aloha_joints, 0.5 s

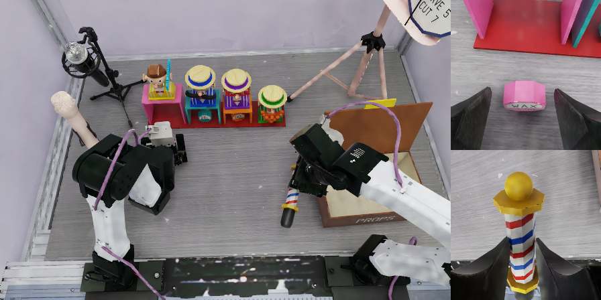R joints 43 64 53 -53 10 59, 182 -136 146, 43 17 -89, -26 -92 -30, 26. L joints -24 112 22 76 -28 -7, 384 216 30, 97 8 -24, 8 -100 -1, 65. Camera -167 13 957, 49 3 -87, -2 -100 -4
[-0.426, 1.959, 0.381, 1.322, -0.492, -0.122, 0.75, 0.743, 1.126, 0.926, -0.918, 0.166, 1.036, 0.31]

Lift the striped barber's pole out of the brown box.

[-0.426, 1.959, 0.381, 1.319, -0.490, -0.125, 0.77, 0.804, 1.396, 1.030, -0.662, 0.006, 0.754, 0.00]
